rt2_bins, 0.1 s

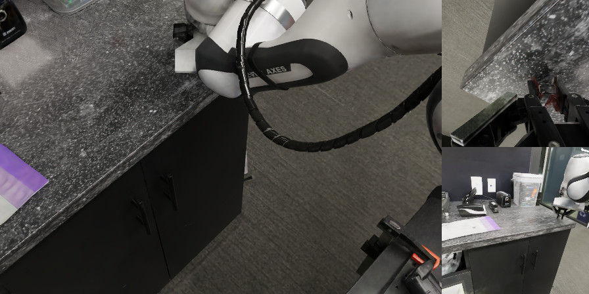R 811 -146 27, 30 -24 -93, 68 74 3, 25. Camera 296 317 777, 38 -37 -85, -69 -73 0

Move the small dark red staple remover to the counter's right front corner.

0 128 128 127 128 128 128 254
